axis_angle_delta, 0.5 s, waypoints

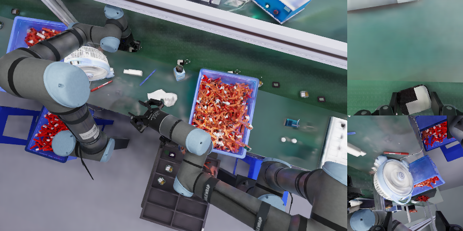R 231 184 338, 20 85 -49, -92 33 20, 60. L 612 405 39, 1 -2 -100, -2 100 -2, 48. Camera 149 1 1008, 15 4 -99, 29 -96 0

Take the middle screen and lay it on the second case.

right position: 0.0 0.0 0.0; gripper: 6.0
left position: -10.4 -1.5 9.7; rotation: -0.85 -0.28 -0.45 22.5; gripper: 0.8
